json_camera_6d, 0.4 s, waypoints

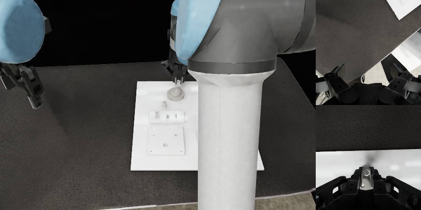R 75 -94 1011, 0 61 79, 100 2 -2, 14. L -278 -22 587, -2 69 72, 80 45 -41, 85. Camera 717, 0 -70 -72
{"right": {"position": [0.075, -0.094, 1.011], "rotation": [0.029, -0.789, 0.613, 1.000, 0.024, -0.016], "gripper": 0.014}, "left": {"position": [-0.278, -0.022, 0.587], "rotation": [0.604, -0.569, 0.558, 0.797, 0.446, -0.408], "gripper": 0.085}}

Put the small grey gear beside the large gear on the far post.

{"right": {"position": [0.075, -0.095, 1.013], "rotation": [0.029, -0.791, 0.612, 1.000, 0.026, -0.014], "gripper": 0.000}, "left": {"position": [-0.278, -0.022, 0.587], "rotation": [0.604, -0.569, 0.558, 0.797, 0.446, -0.408], "gripper": 0.085}}
